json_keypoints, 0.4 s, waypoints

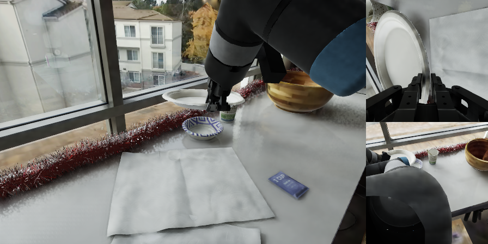R 424 71 222, 47 -35 -81, -61 53 -59, 13. Camera 157 420 390, 64 -63 -45, -69 -72 3
{"arm": {"points": [367.5, 113.0, 319.6, 434.0, 62.2, 232.0, 413.9, 79.7, 212.8]}}

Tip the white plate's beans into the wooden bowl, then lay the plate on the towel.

{"arm": {"points": [306.4, 199.1, 197.9, 387.2, 154.1, 120.9, 374.9, 161.4, 106.4]}}
